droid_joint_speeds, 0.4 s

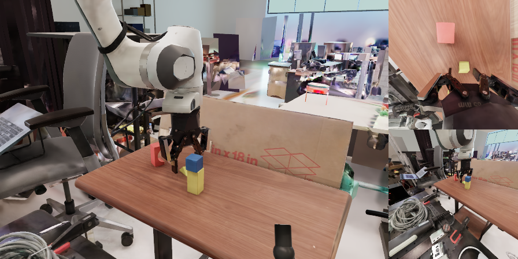R joints 20 34 -11 -112 8 144 115, 607 100 20, 0 -1 -100, 94 -34 0, 67. Camera 91 -318 369, 75 57 -34, 61 -80 0

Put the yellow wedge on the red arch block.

[0.01, 0.00, 0.00, 0.00, 0.00, 0.00, 0.00, 0.93]
